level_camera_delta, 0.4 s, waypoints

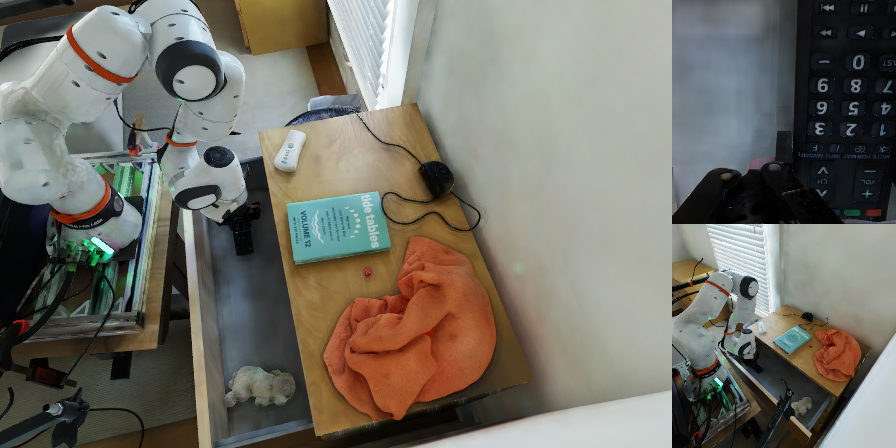R -301 1159 605, -5 100 -1, 97 5 23, 51. Camera 967, -1 89 46, 100 1 0

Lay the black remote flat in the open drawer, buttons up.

R506519500500500498460
